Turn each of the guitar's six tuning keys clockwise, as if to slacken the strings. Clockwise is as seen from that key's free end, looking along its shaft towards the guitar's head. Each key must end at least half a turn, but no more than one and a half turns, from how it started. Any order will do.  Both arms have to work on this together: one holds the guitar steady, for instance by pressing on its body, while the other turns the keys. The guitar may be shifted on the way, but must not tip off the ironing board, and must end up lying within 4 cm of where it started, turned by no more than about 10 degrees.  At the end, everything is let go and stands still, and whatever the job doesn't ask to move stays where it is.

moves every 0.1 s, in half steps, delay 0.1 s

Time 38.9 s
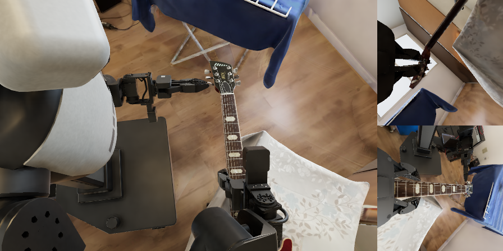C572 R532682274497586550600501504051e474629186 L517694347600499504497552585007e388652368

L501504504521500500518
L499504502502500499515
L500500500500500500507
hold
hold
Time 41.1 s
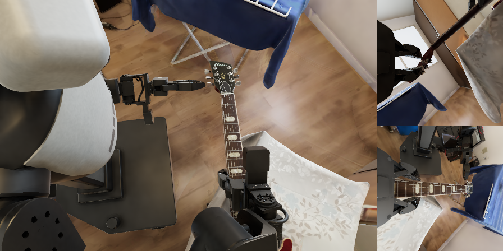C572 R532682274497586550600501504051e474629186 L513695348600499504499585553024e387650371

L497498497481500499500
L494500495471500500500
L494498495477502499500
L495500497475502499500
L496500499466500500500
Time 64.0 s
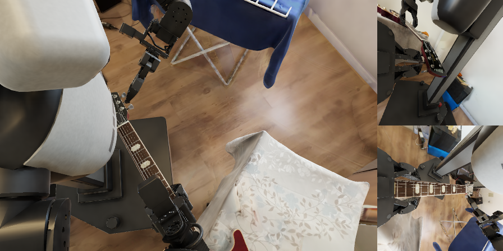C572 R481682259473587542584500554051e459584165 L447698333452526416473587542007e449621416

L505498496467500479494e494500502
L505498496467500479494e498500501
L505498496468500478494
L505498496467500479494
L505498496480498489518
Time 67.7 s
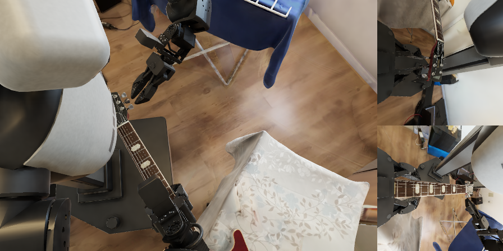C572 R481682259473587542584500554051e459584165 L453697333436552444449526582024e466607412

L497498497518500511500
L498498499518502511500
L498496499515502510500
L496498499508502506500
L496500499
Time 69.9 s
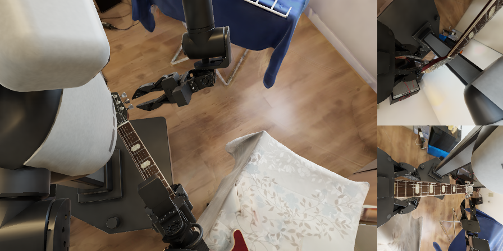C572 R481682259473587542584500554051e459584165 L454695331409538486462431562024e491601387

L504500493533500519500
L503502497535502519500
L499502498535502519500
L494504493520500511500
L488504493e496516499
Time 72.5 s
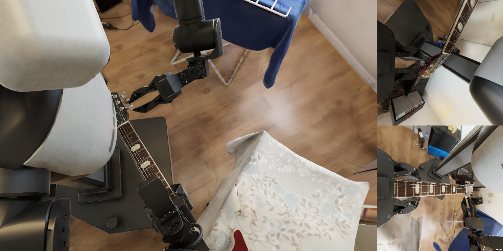C572 R481682259473587542584500554051e459584165 L452695328418550472452464580019e481603401

L499498498465498481490
L499498498465498481490
L499498498467498481490
L499498498467498479490
L499498498465498479490
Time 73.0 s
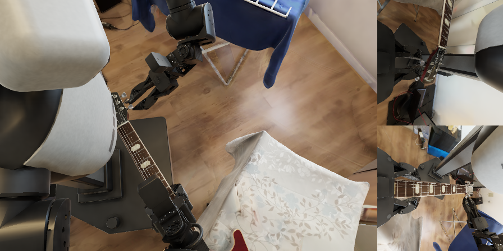C572 R481682259473587542584500554051e459584165 L452695327428554456448500585019e471606409

L499498498465498481490
L499498498465500481490
L499498498465500481490
L499498498465498481490
L499498498465498481490
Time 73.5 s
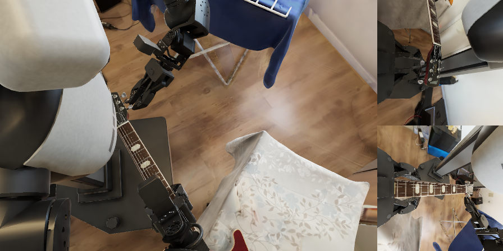C572 R481682259473587542584500554051e459584165 L452695327437550440452536580019e464610413

L499498498465498481490
L499498498465498481490
L500498500465498481490
L499496498465498481490
L499496498467498481490
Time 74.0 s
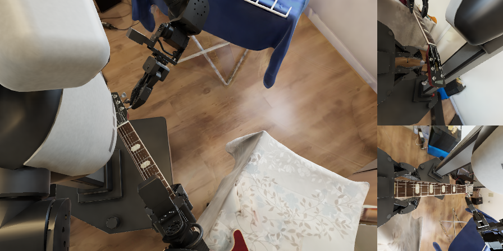C572 R481682259473587542584500554051e459584165 L452695327446539425462567563019e458617414

L499496498467500481490
L499496498465500481490
L498496499480500489514
L498498499495498497507
L498498501498500501505
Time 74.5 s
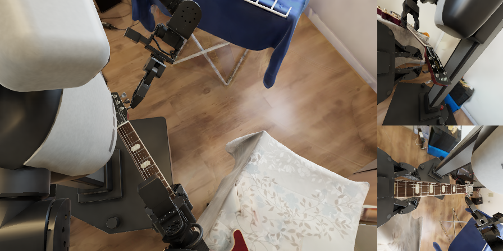C572 R481682259473587542584500554051e459584165 L452694326450529418471583547025e453621414

hold
L503502503
L503502503
L506502505507498502500
L507502504510498505500
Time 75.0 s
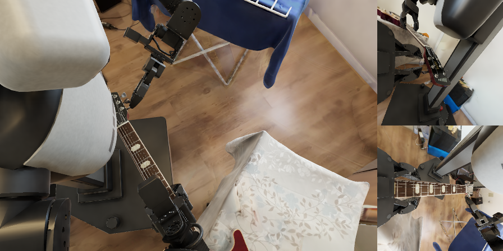C572 R481682259473587542584500554051e459584165 L452694326450529418470582548025e454621414

L506502507510500505500
L504502505510502505500e522484498
L506502505508502506500e522482498
L504504507509502503500
L504502505509500503500
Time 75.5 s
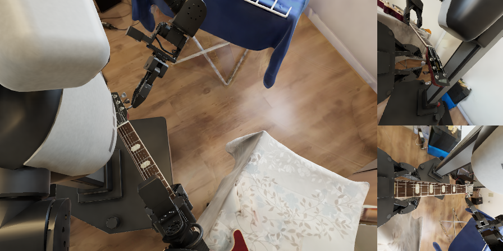C572 R481682259473587542584500554051e459584165 L453695327449534421466576555025e457618413

L503500503507500504500
L504502505508500506500
L504502505511500507500
L504502505512502507500
L504502505512502507500e522480496
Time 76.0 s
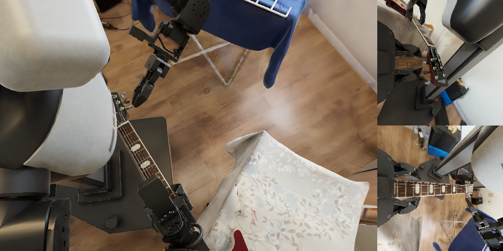C572 R481682259473587542584500554051e459584165 L454695328447537424462569561025e459616413

L506502505512500507500e522480496
L502504506512502505500
L499502502520502511500
L498500501528500519500
L495500504533502519500
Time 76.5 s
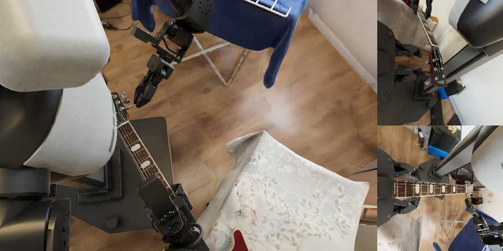C572 R481682259473587542584500554051e459584165 L456695328443544430455554571025e464612412

L493502506533504519500
L495498504518502511500
L494500502505502503500
L496500501
hold
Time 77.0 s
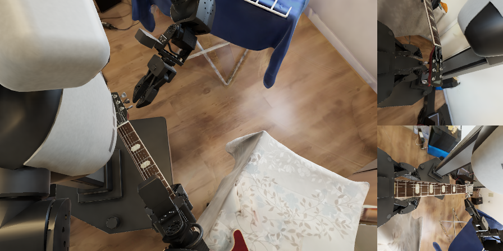C572 R481682259473587542584500554051e459584165 L455695329439548438451539578025e468607411

hold
L500500500512500507500
L498500501523500514500
L496500501526502517500
L497500503528502517500
L497500503527502515500
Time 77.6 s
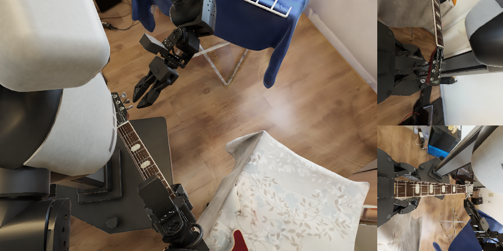C572 R481682259473587542584500554051e459584165 L455695329433552447448518583025e472604409

L496498501525502515500
L496500501526502517500
L498500501526502517500
L491500497515502508500
L483500491
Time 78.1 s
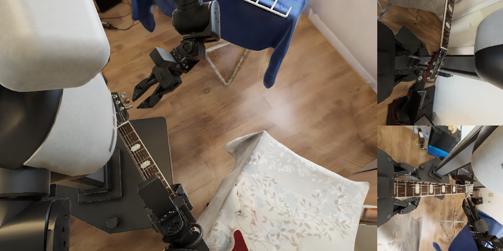C572 R481682259473587542584500554051e459584165 L454695329426552458448493585025e478600405

L481500491
L485500492
L494500495500500500476
L499500498500500500476
L500500500500500500484e493504506
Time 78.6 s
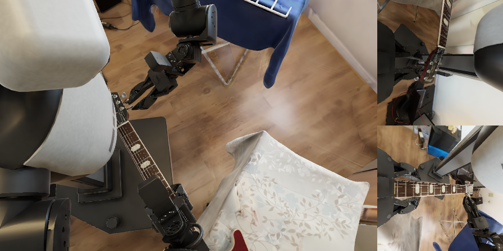C572 R481682259473587542584500554051e459584165 L451695327426552458448493585007e478599404

L501500502500500500494e493504506
L501500502500500500494
L501500502500500500494
L501500502486500489494
L500500500472500481494
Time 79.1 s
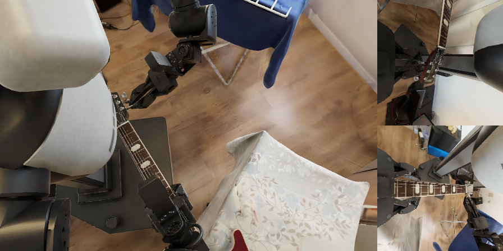C572 R481682259473587542584500554051e459584165 L451695327427553457448498585007e476601406

L500500500467498481494
L500500500468498482494
L502500499468498482494
L502500499467500481494
L502500499467498481494
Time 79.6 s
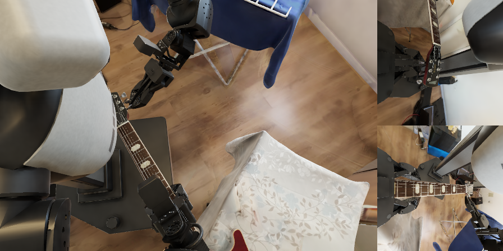C572 R481682259473587542584500554051e459584165 L452695327437550441451533581007e469606411

L502500499467498481494
L502500499467498481494
L502500499467498481494
L502500499468498482494
L502500499468498482494
